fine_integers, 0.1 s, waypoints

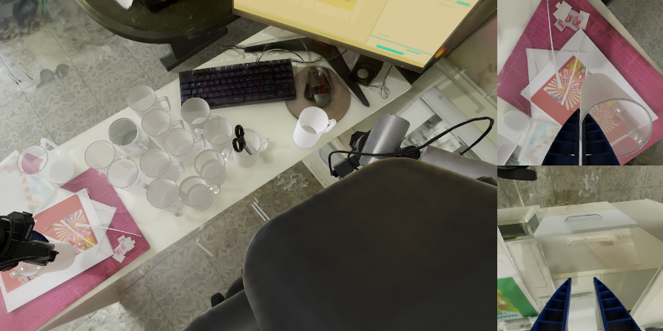R 202 -409 -16, 9 -26 -96, 99 9 7, 30. L 378 461 137, -6 -6 -100, -75 66 1, 2. Camera 132 32 889, 22 -12 -97, -49 -87 0
20177,-40942,-1627,19624,21216,-1812,2974,37845,46127,13726,12655,-27901,439,246

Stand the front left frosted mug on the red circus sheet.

20212,-40932,-1634,19623,21162,-1730,3000,37246,47446,13703,11533,-28337,496,0
